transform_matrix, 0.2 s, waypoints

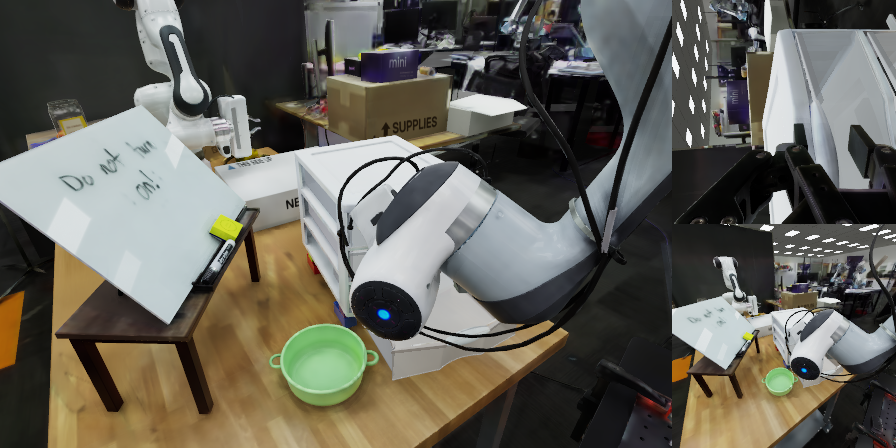R 516 -3 288, 43 -88 -17, -8 15 -98, 38. Camera 204 510 594, 63 -60 -49, -70 -71 -4
matrix: -0.897 -0.078 0.435 0.516 -0.442 0.155 -0.884 -0.003 0.002 -0.985 -0.173 0.288; gripper: 0.038

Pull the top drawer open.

matrix: -0.896 -0.078 0.438 0.515 -0.445 0.153 -0.883 -0.001 0.002 -0.985 -0.172 0.289
